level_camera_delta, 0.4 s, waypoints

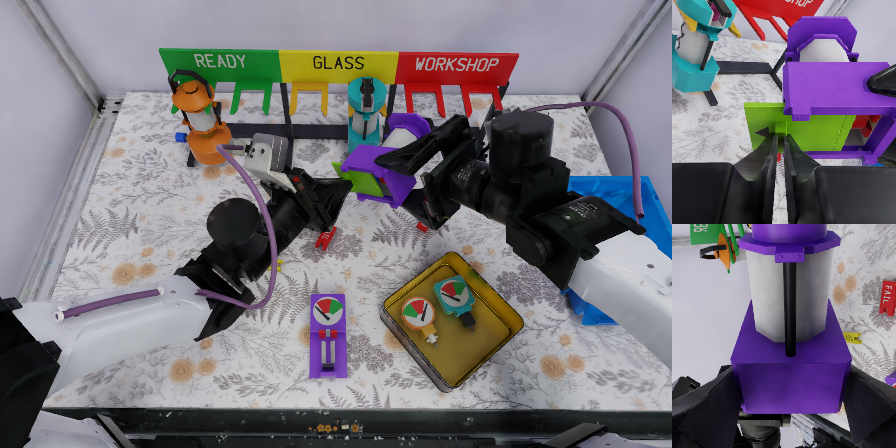R 86 466 345, -54 47 70, 43 87 -25, 68. L 10 494 356, 59 -5 81, 69 -50 -53, 7. Camera 708, 0 87 50, 100 -1 0

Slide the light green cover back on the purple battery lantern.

R500502500500500500460 L519484487500500500493
